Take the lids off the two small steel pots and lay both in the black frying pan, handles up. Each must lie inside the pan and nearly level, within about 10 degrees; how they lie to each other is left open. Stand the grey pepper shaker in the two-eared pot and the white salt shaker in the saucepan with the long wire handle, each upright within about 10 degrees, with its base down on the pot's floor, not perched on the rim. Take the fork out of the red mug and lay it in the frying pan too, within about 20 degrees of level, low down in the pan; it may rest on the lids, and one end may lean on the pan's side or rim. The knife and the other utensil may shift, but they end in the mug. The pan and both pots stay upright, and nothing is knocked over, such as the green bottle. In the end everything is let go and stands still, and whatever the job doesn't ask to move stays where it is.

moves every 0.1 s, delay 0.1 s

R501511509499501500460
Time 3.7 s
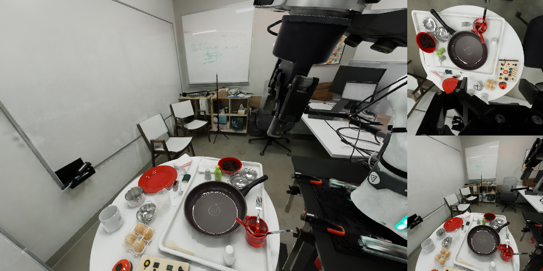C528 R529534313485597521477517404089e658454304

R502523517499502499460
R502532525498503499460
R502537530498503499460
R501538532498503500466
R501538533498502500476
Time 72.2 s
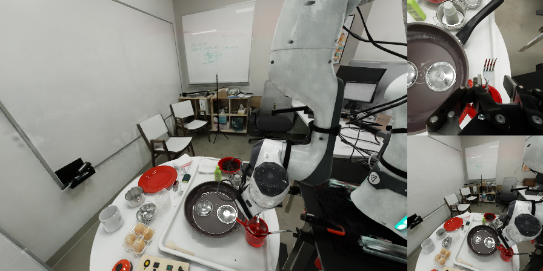C528 R546637345517587547595499468044e571472327

R499502500
hold
hold
hold
hold
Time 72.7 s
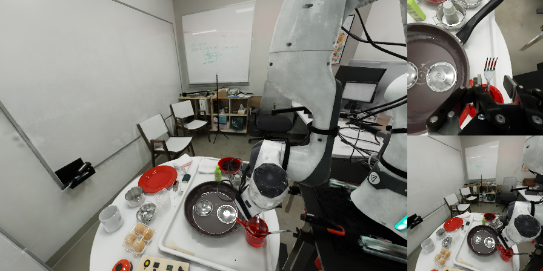C528 R546638345517587547594500467044e570473327

hold
R502508504500499500500
R504516507500497500500
R506524511500496500500
R507529512500496499500
R506530513
R504529512
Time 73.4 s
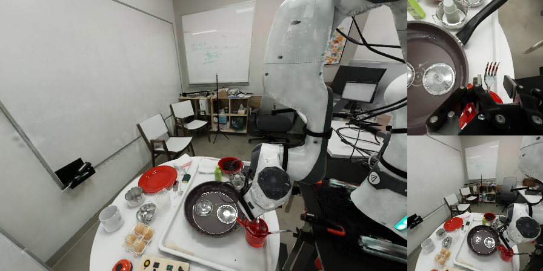C528 R548643348515586548596500471044e566476327

R501521508
R499514504
R497507501
R497503500
R498501499
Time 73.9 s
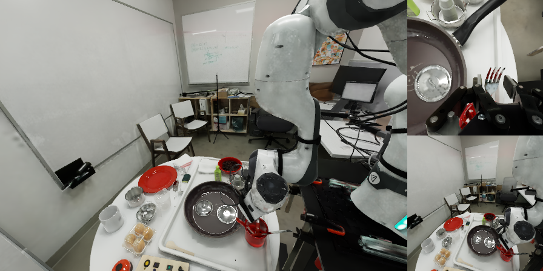C528 R549650351515586548596499472044e562482329

hold
R499501499500500501460
R499501499500500501460
R500501499500500500460
R500500500500500500469
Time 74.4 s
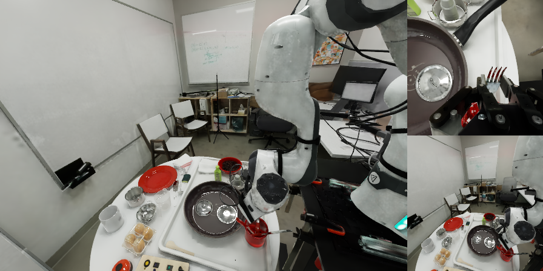C528 R549650351514586548596500472028e562482329

R500500500500500500476
R500500500500500500476
R500500500500500500476
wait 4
R500495500
R500490500
R500486501
R500483501
R501479504
R504475507
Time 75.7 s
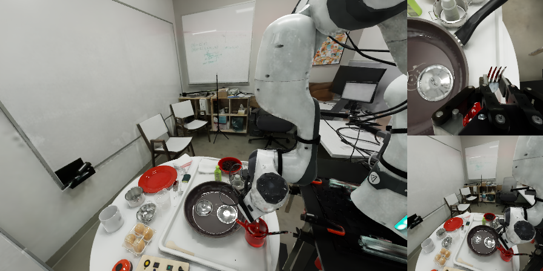C528 R548649351514586548596501472024e562482329

R507472510
R509470512
R511468514
R512466515
R513461517
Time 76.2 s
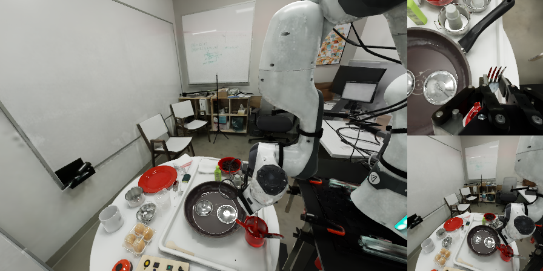C528 R548644355513586549596502472024e566477329

R513456518
R514447519
R515440519
R514450512
R514463506
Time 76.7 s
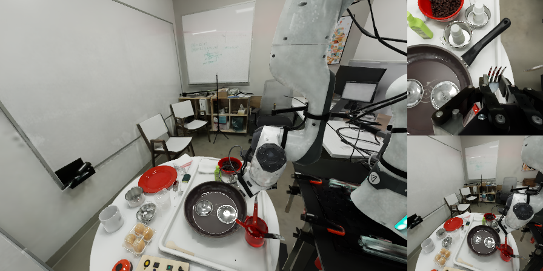C528 R549632362513586549596502472024e575468331

R514477501
R514486499499500497490
R513490500499500497490
R511491500499500497490
R508491501
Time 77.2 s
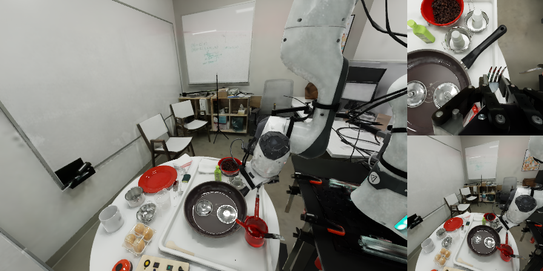C528 R550626363513587548596501472024e582463331

R505492501
R503494501
R501497500
hold
hold
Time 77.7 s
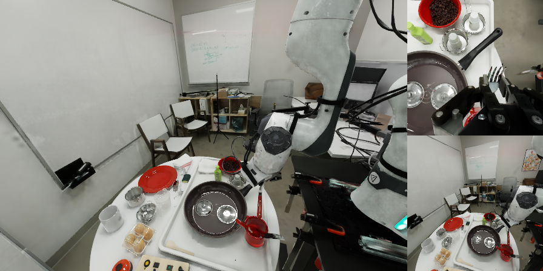C528 R552624363514587548596500472024e585461331

R499502500
R499502501
R499502501
R499502501
R499502500
R499502500
R499502500
R486506506497501501490
R474511511494501502490
R464518514490501503490
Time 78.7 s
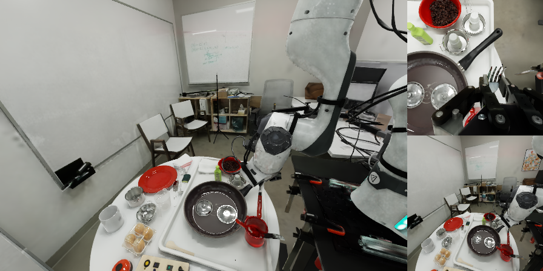C528 R551624364514587548596500472024e584461332

R459525515487500504490
R459532514486500504490
R459536513485500504490
R460539511485500504490
R459540510485500504490
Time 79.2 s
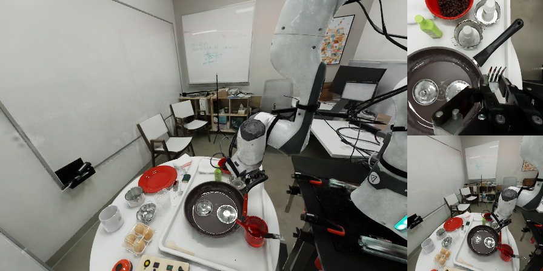C528 R539629370511593535595500470024e579467340

R459541510485500505490
R459541510485500505490
R460541510485500506490
R460542510485500506490
R460542510486500506490
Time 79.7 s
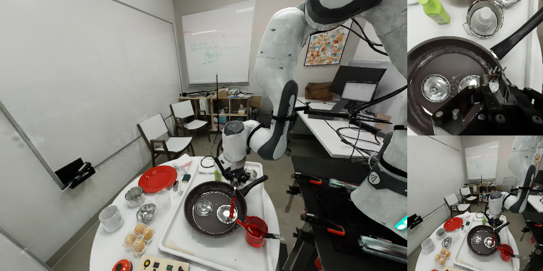C528 R526641374507598518595499468024e574479353

R460543509486500507490
R460544509486500507490
R460545508486500507490
R462546508486500506490
R466545508487500505490
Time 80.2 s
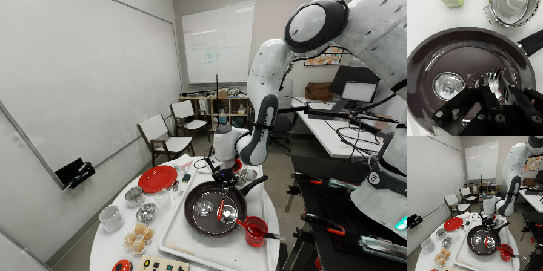C528 R514652377501600501594500467024e575493368

R473538506490500504490
R479535504492500503490
R484532502493500502490
R487529501494499502490
R490524500495499501490
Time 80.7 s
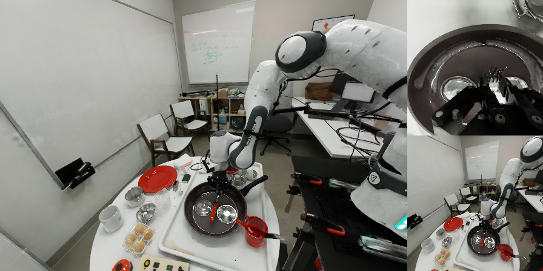C528 R507663380496599489594500466024e577508378

R493522500497499501490
R495520499
R497519499
R497518498
R497518498
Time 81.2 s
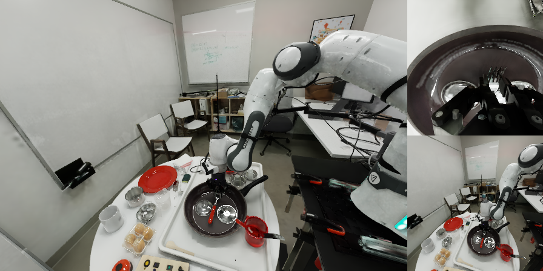C528 R506668380495599486594500466024e578514381

R498516499
R498514499
R498512499
R498511499
R498510499
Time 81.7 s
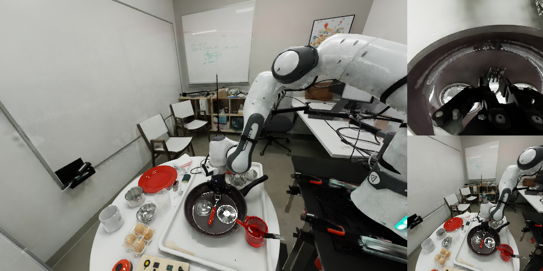C528 R506670380495599485594500466024e578516381

R498509499501498500514
R498509499501498500514
R498509499501498500514
R499508499501499500507
R499507500
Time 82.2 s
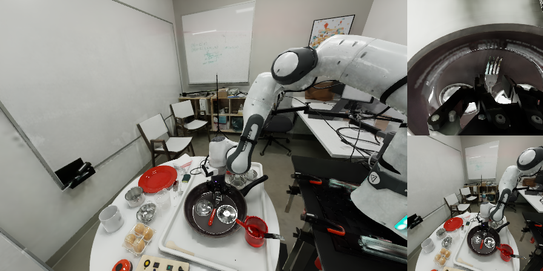C528 R505671379495599485594500466038e577517381

R500504502
R500502503
R500500503
R500499502
hold
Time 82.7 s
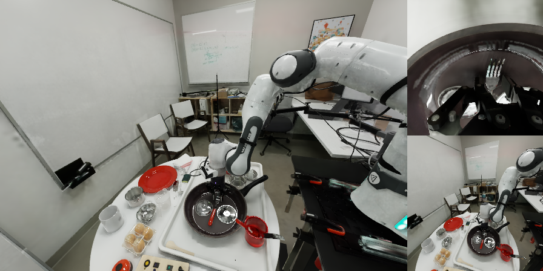C528 R505673380496599486594500467038e576519380

hold
hold
R501499499
R501499499
R501499499
R502499499
R502499499
R502499499
R501499498
R501499498
R501499499
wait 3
R501480501
R501462503
R502445504
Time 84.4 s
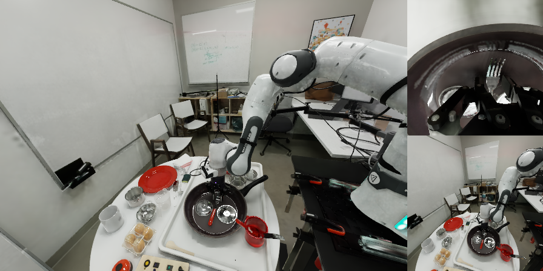C528 R505672380495599486594500467038e577517380

R504434503
R508429502
R512429501499500497500
R513430500499499496540
R513432500499498496540
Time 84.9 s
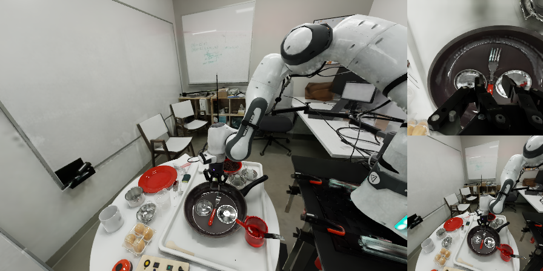C528 R503651382492599487594503465039e582502380

R512451498499498497540
R512469498499498497539
R511485497499498497530
R509494496498498498521
R506496497498498498512
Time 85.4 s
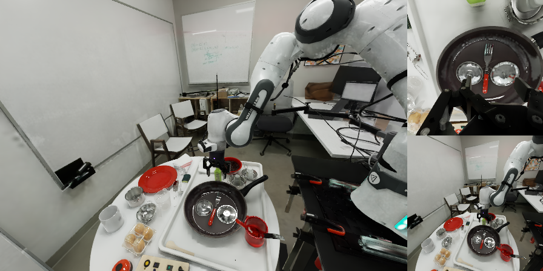C528 R505638383494599488594502465081e588490378

R504496498498498499500
R502495500
R501496500
R500497500
hold
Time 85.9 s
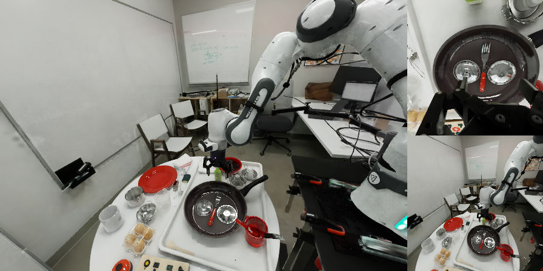C528 R506637382495599486594500467088e589490378

hold
hold
hold
hold
hold
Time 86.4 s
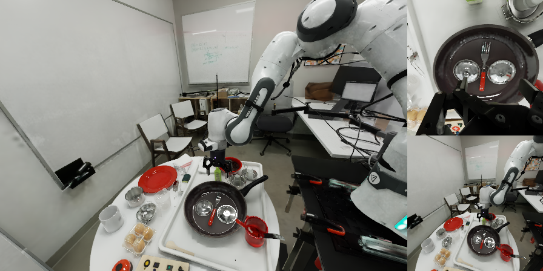C528 R506636382495599486594500467088e589490378

hold
hold
hold
hold
hold
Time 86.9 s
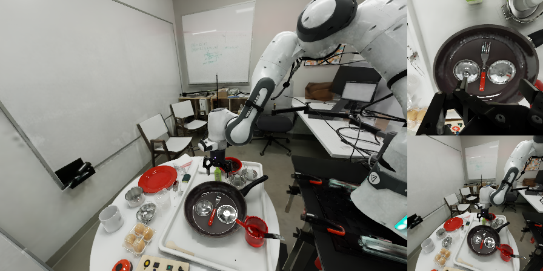C528 R506636382495599486594500467088e589490378

hold
hold
hold
hold
hold
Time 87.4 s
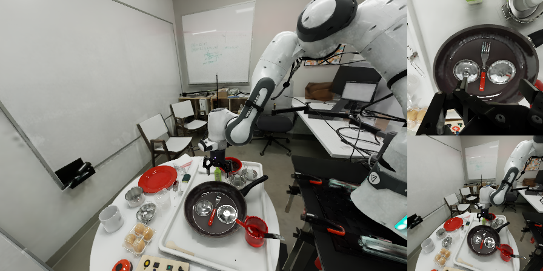C528 R506636382495599486594500467088e589490378

done
